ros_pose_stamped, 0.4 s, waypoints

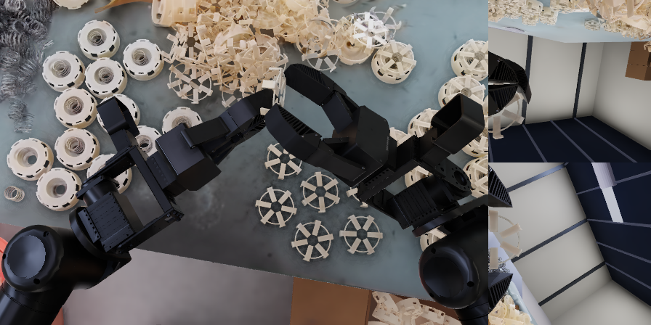R 465 -3 233, 31 90 31, 86 -13 -50, 72. L 463 4 193, 69 -72 13, 0 18 98, 1. Camera 258 1 745, 22 4 -97, 17 -98 0
right_pose: {position: {x: 0.4653, y: -0.0027, z: 0.2325}, orientation: {x: -0.552, y: -0.197, z: -0.510, w: 0.630}}
right_gripper: {position: 0.0719}
left_pose: {position: {x: 0.4630, y: 0.0044, z: 0.1930}, orientation: {x: 0.595, y: 0.285, z: 0.236, w: 0.713}}
left_gripper: {position: 0.0009}

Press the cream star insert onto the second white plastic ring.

right_pose: {position: {x: 0.4654, y: -0.0025, z: 0.2325}, orientation: {x: -0.551, y: -0.197, z: -0.510, w: 0.630}}
right_gripper: {position: 0.0502}
left_pose: {position: {x: 0.4633, y: 0.0048, z: 0.1931}, orientation: {x: 0.595, y: 0.285, z: 0.236, w: 0.713}}
left_gripper: {position: 0.0138}
